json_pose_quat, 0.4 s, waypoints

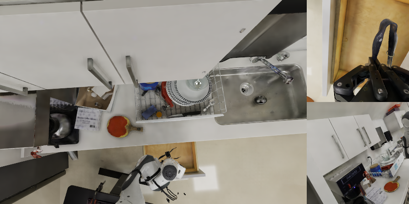R 493 -337 18, 1 -10 -99, 90 44 -4, 7. Camera 670 -182 1167, 16 3 -99, 19 -98 1
{"arm": {"position": [0.493, -0.337, 0.018], "rotation": [0.030, 0.526, 0.849, -0.042], "gripper": 0.007}}

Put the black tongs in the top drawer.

{"arm": {"position": [0.493, -0.333, -0.085], "rotation": [0.035, 0.524, 0.850, -0.033], "gripper": 0.000}}
